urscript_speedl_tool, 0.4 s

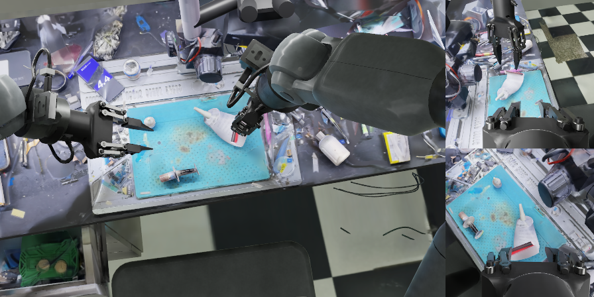R 36 1111 349, -27 96 5, 50 9 86, 58. L -130 1045 287, 72 69 4, 1 5 -100, 33. Camera 1209, 0 97 25, 100 0 0

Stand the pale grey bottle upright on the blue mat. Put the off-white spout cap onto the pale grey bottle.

speedl(in_tool([-0.119, 0.044, -0.051, 0.03, -0.24, 0.22]), a=5) # right
rq_move(94) # right
speedl(in_tool([-0.071, -0.047, 0.029, 0.23, -0.16, -0.33]), a=5) # left
rq_move(152) # left
